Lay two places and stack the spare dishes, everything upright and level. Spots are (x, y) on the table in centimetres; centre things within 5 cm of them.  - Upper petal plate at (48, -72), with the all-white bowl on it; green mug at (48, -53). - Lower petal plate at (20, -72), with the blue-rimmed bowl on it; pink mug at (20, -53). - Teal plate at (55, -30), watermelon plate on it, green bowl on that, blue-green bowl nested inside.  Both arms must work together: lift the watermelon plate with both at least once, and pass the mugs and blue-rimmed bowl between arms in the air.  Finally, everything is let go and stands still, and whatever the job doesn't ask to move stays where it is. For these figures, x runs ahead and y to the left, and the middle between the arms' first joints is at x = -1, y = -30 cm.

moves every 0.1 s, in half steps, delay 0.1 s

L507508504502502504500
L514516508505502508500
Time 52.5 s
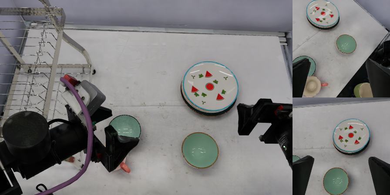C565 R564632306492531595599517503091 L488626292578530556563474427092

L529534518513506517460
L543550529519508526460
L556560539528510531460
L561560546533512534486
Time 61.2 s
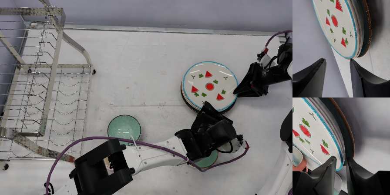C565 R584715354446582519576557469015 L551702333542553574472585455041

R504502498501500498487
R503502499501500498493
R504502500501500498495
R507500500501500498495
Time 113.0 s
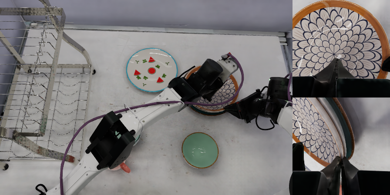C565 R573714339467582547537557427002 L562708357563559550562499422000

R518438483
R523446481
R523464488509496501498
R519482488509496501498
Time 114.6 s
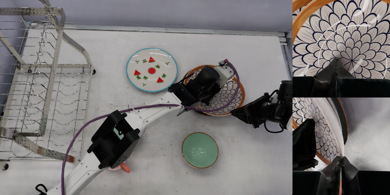C565 R577709333467581548537558427003 L563717358564558550562499422000

L501528494
L500532493
L498532492497502505500
L497530489496502507500
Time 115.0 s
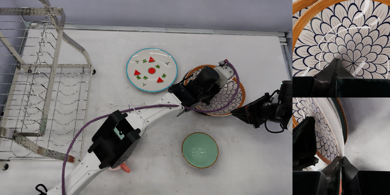C565 R577709333467581548538558428003 L564717358565557551562499422000

L496530488496502507500
L496530488496502507500
L496530488496502507500
L496528488495502509500
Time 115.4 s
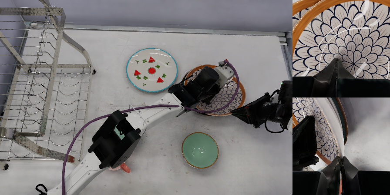C565 R577709333467581548538558428003 L564717359565556551562499422000

L493528489495500509500
L492528490495500509500
L491528492495500509500
L491526492493500508500
R502498504504502498525 L491526492493500508500
R503494507511504493525 L491524492493500508500
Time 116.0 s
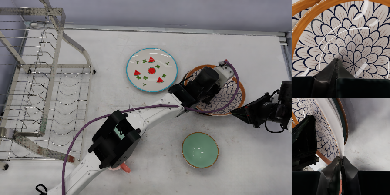C565 R577708333466581548538559428004 L564718359565556552563500422000

R504496505510506492522 L491522492494500506500
R503500502507504492500 L491522492494500506500
R500506504501504491500 L492522490494502506500
R497514510496504491500 L491522492494500506500
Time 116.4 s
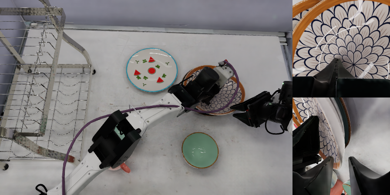C565 R577708334467579551538561430027 L564718359565556552563500422000

R493520512492504490500 L492522490494502506500
R491526518488504488500 L494522491494502506500
R490520517492504490500 L491522492494500506500
R493510515494504491500 L494522491494502506500
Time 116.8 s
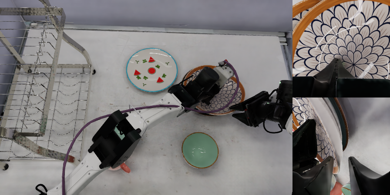C565 R577710335469582549539558428027 L564718359565556552563500422000

R499504506497504493500 L494522491494502506500
R499502506499504495500 L494522491494502506500
R497504505499504495500 L494520491494502506500
R497504505498504496500 L494522491494502506500
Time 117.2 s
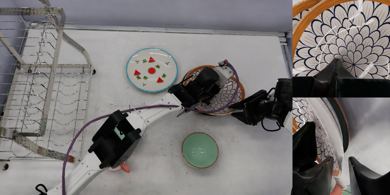C565 R577711336471582548540556428027 L564718359565556552563500422000

R496504502498502496485 L494520491494502506500
R499502502499502497485 L494522491494502506500
R501502503499500497476 L494520491494502506500
R502500501500500500486 L494520491494502506500
